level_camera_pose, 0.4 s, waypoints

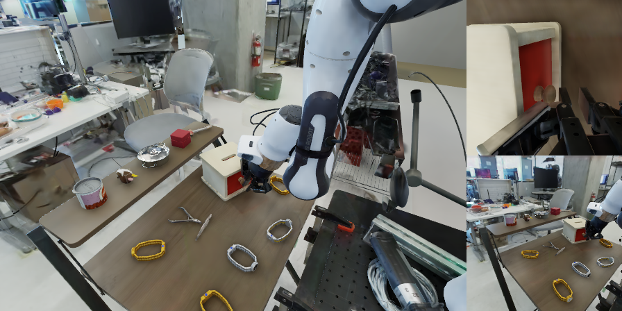R 48 557 645, -26 90 34, 55 43 -71, 18. Camera 611, 0 56 83, 100 0 0
R512639411474590534555543429018

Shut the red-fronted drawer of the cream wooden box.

R513639410473590534556543429018
